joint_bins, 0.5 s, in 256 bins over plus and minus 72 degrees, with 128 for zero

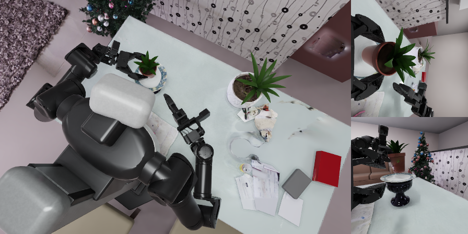R joints 17 -37 15 -124 -114 37 -11, 295 18 198, 36 90 -25, -7 -24 -97, 40. L joints 23 32 18 -135 17 33 -61, 358 165 233, 40 -82 -40, -90 -44 1, 78. Camera 52 -214 1199, 18 13 -97, 58 -82 0

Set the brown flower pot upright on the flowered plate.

128 128 128 128 128 128 128 110 130 126 123 138 123 116 129 102
